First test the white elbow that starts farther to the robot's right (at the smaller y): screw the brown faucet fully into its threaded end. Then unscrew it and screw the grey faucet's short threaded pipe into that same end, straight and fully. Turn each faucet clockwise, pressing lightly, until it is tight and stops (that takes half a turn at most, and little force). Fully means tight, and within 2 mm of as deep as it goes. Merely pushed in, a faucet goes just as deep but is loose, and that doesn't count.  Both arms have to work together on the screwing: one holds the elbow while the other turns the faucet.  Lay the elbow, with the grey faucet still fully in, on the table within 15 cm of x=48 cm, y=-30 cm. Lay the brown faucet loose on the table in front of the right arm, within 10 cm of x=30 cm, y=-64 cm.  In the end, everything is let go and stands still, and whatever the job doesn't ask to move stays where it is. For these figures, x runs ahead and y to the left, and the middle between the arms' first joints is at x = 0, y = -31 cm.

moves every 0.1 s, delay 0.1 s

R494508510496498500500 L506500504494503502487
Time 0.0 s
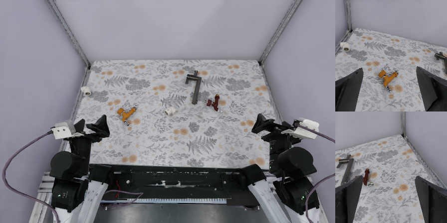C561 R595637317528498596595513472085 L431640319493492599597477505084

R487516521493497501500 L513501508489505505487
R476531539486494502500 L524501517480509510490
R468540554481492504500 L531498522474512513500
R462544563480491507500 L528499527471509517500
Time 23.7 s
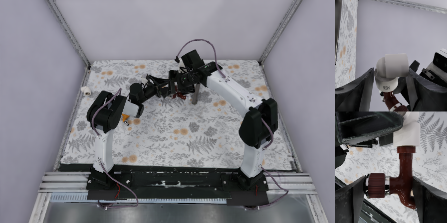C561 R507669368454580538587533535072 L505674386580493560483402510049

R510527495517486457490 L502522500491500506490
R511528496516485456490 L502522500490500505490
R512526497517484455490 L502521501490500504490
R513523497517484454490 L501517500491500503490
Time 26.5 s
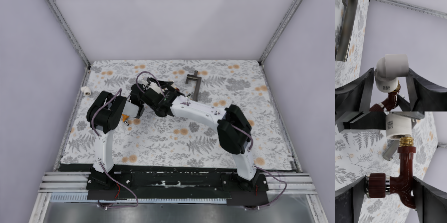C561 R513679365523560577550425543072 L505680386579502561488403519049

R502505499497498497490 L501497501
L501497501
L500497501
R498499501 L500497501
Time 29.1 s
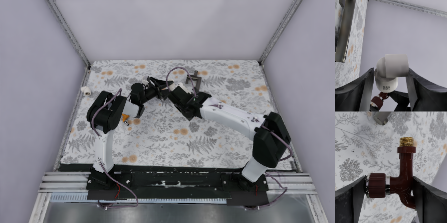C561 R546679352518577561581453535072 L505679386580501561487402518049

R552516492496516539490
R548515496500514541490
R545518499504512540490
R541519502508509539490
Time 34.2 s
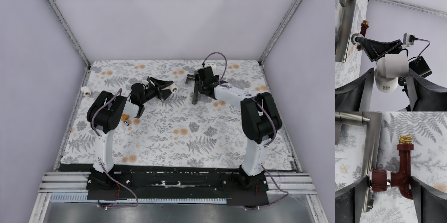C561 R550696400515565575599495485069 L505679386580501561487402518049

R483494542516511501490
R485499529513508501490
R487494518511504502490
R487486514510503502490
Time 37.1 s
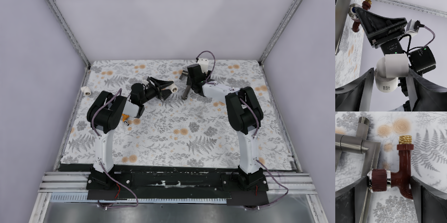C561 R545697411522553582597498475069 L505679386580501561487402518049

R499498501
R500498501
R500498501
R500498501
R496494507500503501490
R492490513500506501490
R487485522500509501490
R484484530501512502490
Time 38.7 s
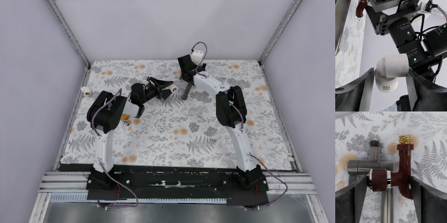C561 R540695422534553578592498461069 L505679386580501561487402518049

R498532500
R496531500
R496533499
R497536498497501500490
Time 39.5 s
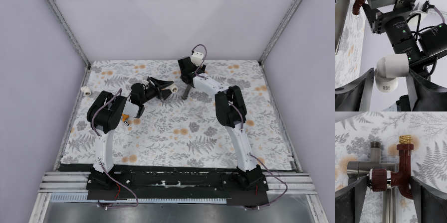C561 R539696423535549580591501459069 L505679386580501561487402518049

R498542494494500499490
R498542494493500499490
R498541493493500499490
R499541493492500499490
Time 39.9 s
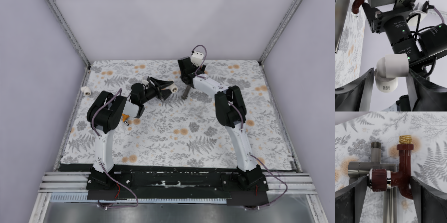C561 R539696424535548581591502459069 L505679386580501561487402518049

R499541493492500498490
R501539491491499498490
R502538491490498498490
R500538490489497498490
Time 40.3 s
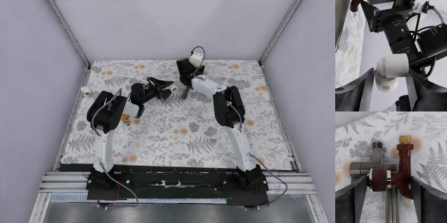C561 R538696424537545581590504457069 L505679386580501561487402518049

R500538490489497498490
R501537490489497498490
R501537490489497498490
R500537490489497498490
R501538490489497498490
R500538490489497498490
R501538490489497498490
R500537490489497498490
R500500500500500500490
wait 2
R501502500
R501494500
R501486500
R504476491497498500490
R509466482495496500490
R518464461491492500490
R527460444488488500490
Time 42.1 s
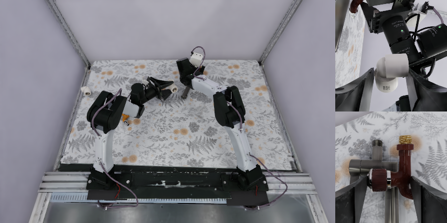C561 R539696421535549580591502459069 L505679386580501561487402518049

R536460432487486500490
R539459434489485501490
R536462436491484503490
R530463439493482505490
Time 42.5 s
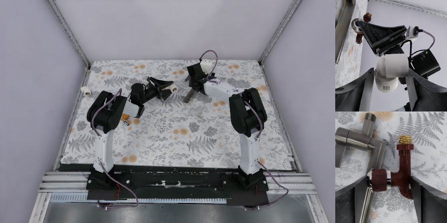C561 R552695397528564572595493469069 L505680386580501561487402518049

R526465440495481507490
R524466441497480508490
R525469441498480509490
R524472441498480509490
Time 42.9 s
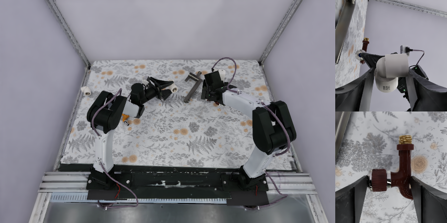C561 R563693375515574565598495483069 L505680386580501561487402518049

R522476443499480509490
R521481444499480509490
R517489450500481509490
R514495455501482508490
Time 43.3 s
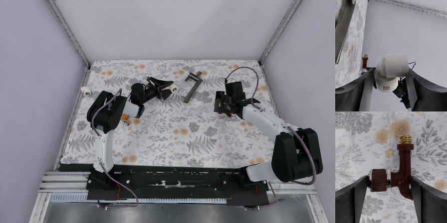C561 R574692356501580561600503495069 L505680386580501561487402518049

R505506474503485506490
R497515489505488504490
R492516503507490503490
R492512513510493503490
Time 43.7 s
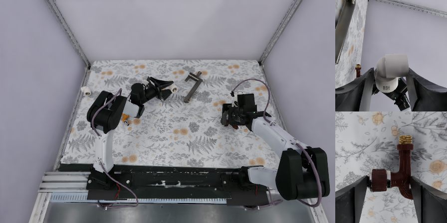C561 R577702344494584554600506502069 L505680386580501561487402518049

R493503520512495502490
R493500519511495503490
R494500513508496502490
R496500508506496501490
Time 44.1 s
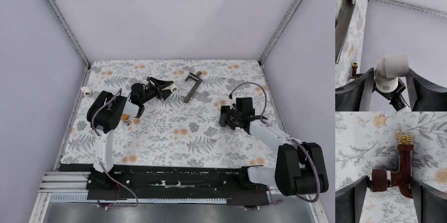C561 R576703348491579560600507504069 L505680386580501561487402518049

R496500504503496501490
R500500500500500500490
hold
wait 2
R500500500500500500518
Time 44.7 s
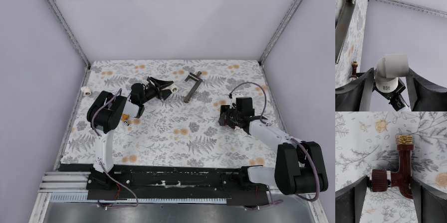C561 R576703349491579561600507505069 L505680386580501561487402518049

R500500500500500500518
R500500500500500500516
R500495502
R500490505504500500500
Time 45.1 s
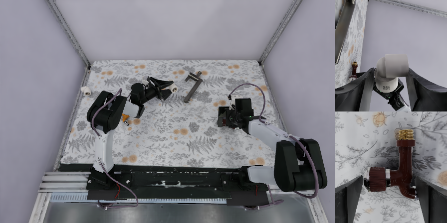C561 R576706347492581558600507504085 L505680386580501561487402518049

R499490505504500500500
R499491505504500500500
R500478505503500500500
R499466505
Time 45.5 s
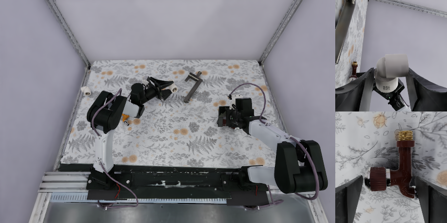C561 R576704348492580560600507504085 L505680386580501561487402518049

R491452520501505499500
R483440537501510498500
R471451556500516496500
R465472563497522495500
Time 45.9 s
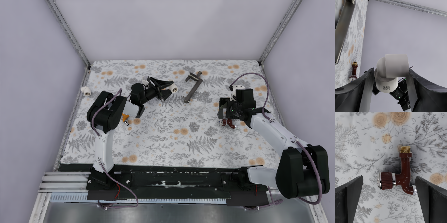C561 R569685361496576564600506499085 L505680386580501561487402518049

R466496567496527494500
R468506568498530493500
R470506572504531492500
R470504575508531492500
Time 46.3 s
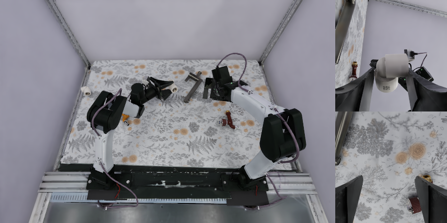C561 R556687383515578561597500476085 L505680386580501561487402518049

R472506571511528492463
R474510565512527492463
R481516551511523493473
R485519542510519493500
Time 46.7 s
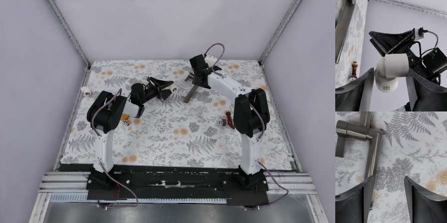C561 R546691404532570565590500456048 L505680386580501561487402518049

R493521526507514494500
R498520516505510495500
R501513507503507496500
R501505505503505497500
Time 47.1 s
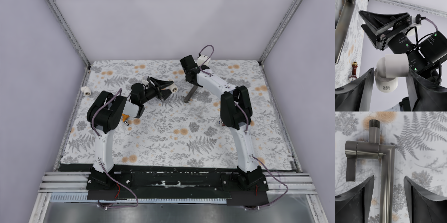C561 R545697409539567564586499449048 L505680386580501561487402518049

R500500505503503498500
R499499504503502498500
R498500504502502498500
R498500504502502498500
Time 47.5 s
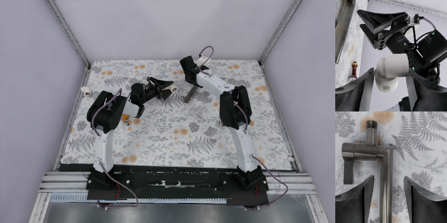C561 R545696410540565564585499447048 L505680386580501561487402518049

R498500504
R499502501
R500503499
R501502499
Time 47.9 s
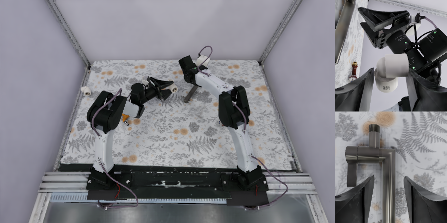C561 R544696410542564564584499446048 L505680386580501561487402518049

hold
hold
hold
R503501505
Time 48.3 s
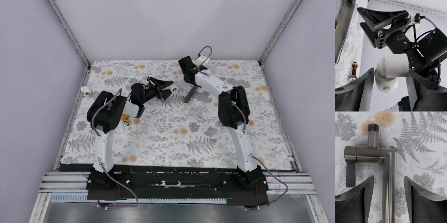C561 R544697410542564564584498446048 L505680386580501561487402518049

R505503511499501499500
R505511511
R506518506
R508523499
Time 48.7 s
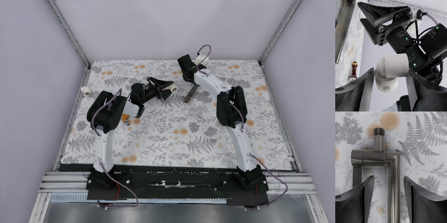C561 R543698413542564564584499446048 L505680386580501561487402518049

R508520499
R507519500
R507518500
R507518500
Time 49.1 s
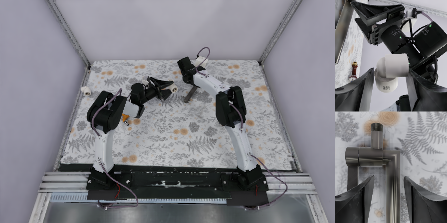C561 R543701413542564564584499446048 L505680386580501561487402518049

R508520500
R507520500
R508519500
R508516499
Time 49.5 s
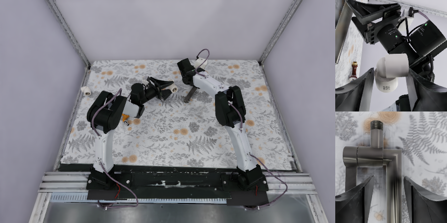C561 R543703413542564564584499446048 L505680386580501561487402518049

R508513499
R508510499
R508509499
R508510499
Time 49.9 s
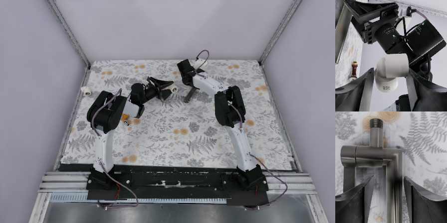C561 R543704413542564564584499446048 L505680386580501561487402518049

R508510499
R508508499
R506505500
R504502501
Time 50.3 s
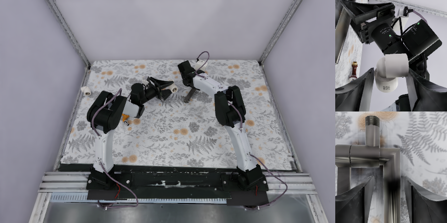C561 R545707413543564563584498445048 L505680386580501561487402518049

hold
hold
hold
hold
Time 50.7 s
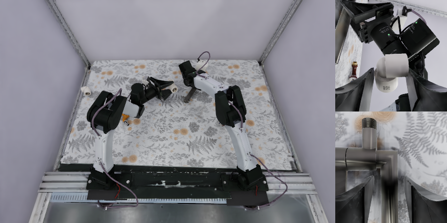C561 R545707413543564564584497446048 L505680386580501561487402518049

hold
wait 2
R499499500500500501460
R499499500500500500460
R499499500500500500463
